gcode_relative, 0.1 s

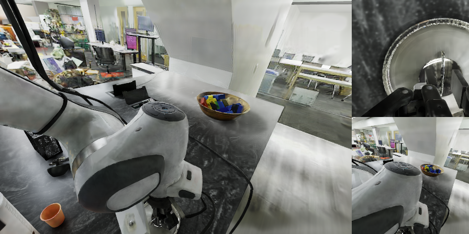R 474 -179 23, 0 0 -100, 43 90 1, 22. Camera 308 -288 474, 76 39 -52, 51 -86 9

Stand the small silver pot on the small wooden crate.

G91 G1 X-1.1 Y3.5 Z12.5 A-0.1 B0.1 C2.4 S21.7
